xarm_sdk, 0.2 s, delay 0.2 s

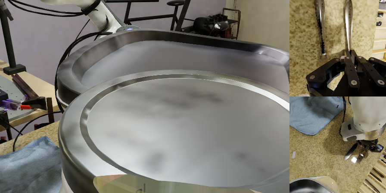R 517 341 22, -6 32 -95, 2 95 31, 8. Camera 1087 -305 530, -62 66 -42, 73 68 0
arm.set_servo_cartesian([516.5, 340.7, 21.8, 161.6, -3.7, 179.8])
arm.set_gripper_position(80)

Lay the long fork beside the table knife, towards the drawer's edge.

arm.set_servo_cartesian([514.2, 338.6, 25.0, 162.0, -3.5, 179.8])
arm.set_gripper_position(267)
